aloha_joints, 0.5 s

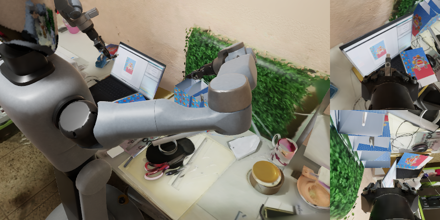R joints -128 -39 85 79 -108 6 59, 557 -135 289, 9 76 -64, -99 13 1, 34. L joints 90 61 -12 -99 -116 6 41, 472 333 226, 26 -38 -89, -62 -77 15, 18. Camera -171 -617 957, 53 46 -72, 65 -76 0
[1.563, 1.059, -0.217, -1.729, -2.017, 0.096, 0.715, 0.18, -2.230, -0.675, 1.483, 1.373, -1.878, 0.099, 1.037, 0.33]

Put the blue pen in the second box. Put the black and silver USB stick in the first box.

[1.619, 1.006, -0.476, -1.747, -1.861, -0.102, 0.786, 0.00, -2.098, -0.782, 1.480, 1.509, -1.849, 0.224, 1.010, 0.33]
